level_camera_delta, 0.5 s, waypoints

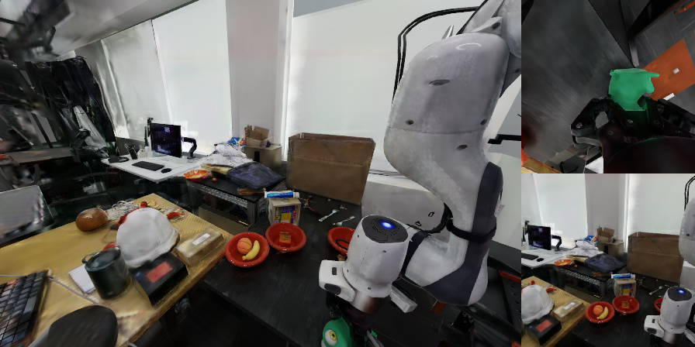R 219 541 240, -1 100 0, 34 0 -94, 57. Camera 565, 0 36 93, 100 -1 0

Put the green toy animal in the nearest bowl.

R513472520499499498460
